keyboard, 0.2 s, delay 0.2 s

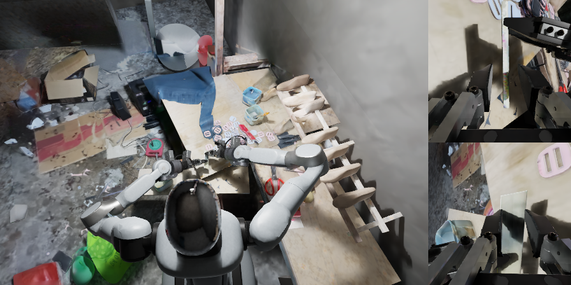R -48 1322 620, -64 69 33, 76 64 13, 26. L -63 1325 573, 72 57 40, 65 -76 -8, 30. Camera 1391, -1 88 47, 100 1 0

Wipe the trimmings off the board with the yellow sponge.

R> x26 L> x4
